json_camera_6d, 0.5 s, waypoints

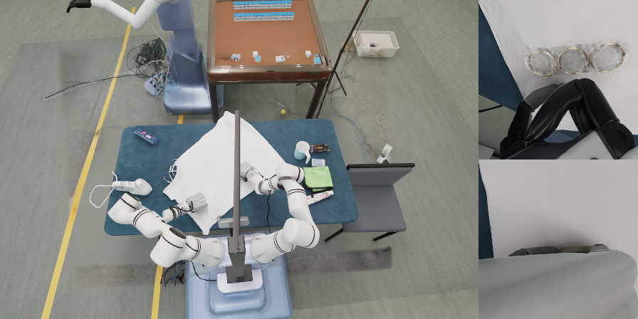R 23 112 1494, -17 68 72, -55 -67 50, 0, tips -12 101 106, -30 106 136, -28 70 86, -43 79 73, -62 80 69. L -225 273 1408, 6 70 72, 79 -48 39, 0, tips 13 99 105, 41 101 134, 33 78 77, 44 84 63, 57 82 49. Camera 1375, -1 -47 -88
{"right": {"position": [0.023, 0.112, 1.494], "rotation": [-0.817, 0.308, -0.488, -0.551, -0.669, 0.499], "gripper": 0.000, "thumb": [-0.012, 0.101, 0.106], "index": [-0.030, 0.106, 0.136], "middle": [-0.028, 0.070, 0.086], "ring": [-0.043, 0.079, 0.073], "little": [-0.062, 0.080, 0.069]}, "left": {"position": [-0.225, 0.273, 1.408], "rotation": [-0.613, -0.539, 0.578, 0.788, -0.476, 0.392], "gripper": 0.000, "thumb": [0.013, 0.099, 0.105], "index": [0.041, 0.101, 0.134], "middle": [0.033, 0.078, 0.077], "ring": [0.044, 0.084, 0.063], "little": [0.057, 0.082, 0.049]}}

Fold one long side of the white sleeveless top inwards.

{"right": {"position": [0.004, 0.159, 1.472], "rotation": [-0.795, 0.332, -0.508, -0.586, -0.636, 0.502], "gripper": 0.000, "thumb": [-0.012, 0.101, 0.106], "index": [-0.030, 0.105, 0.136], "middle": [-0.028, 0.070, 0.086], "ring": [-0.043, 0.079, 0.073], "little": [-0.062, 0.080, 0.069]}, "left": {"position": [-0.289, 0.238, 1.428], "rotation": [-0.734, -0.477, 0.484, 0.677, -0.576, 0.459], "gripper": 0.000, "thumb": [0.013, 0.099, 0.105], "index": [0.041, 0.101, 0.134], "middle": [0.033, 0.078, 0.077], "ring": [0.044, 0.084, 0.063], "little": [0.057, 0.082, 0.049]}}
